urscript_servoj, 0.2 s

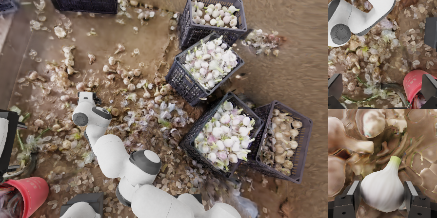R joints 56 91 -27 -49 -2 165 22, 642 287 32, 58 11 -81, 1 -99 -14, 45. L joints 1 -39 0 -128 1 87 46, 325 266 630, -3 2 -100, -100 0 3, 85. Camera 307 -27 1067, 24 -14 -96, -4 -99 14
servoj([0.9837, 1.5882, -0.4722, -0.8568, -0.0414, 2.8751, 0.3830]) # right
rq_move(121) # right
servoj([0.0117, -0.6881, 0.0033, -2.2411, 0.0162, 1.5199, 0.8015]) # left
rq_move(0) # left

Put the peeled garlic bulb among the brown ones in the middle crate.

servoj([1.0658, 1.3688, -0.4749, -1.1943, -0.0515, 2.9700, 0.3582]) # right
rq_move(241) # right
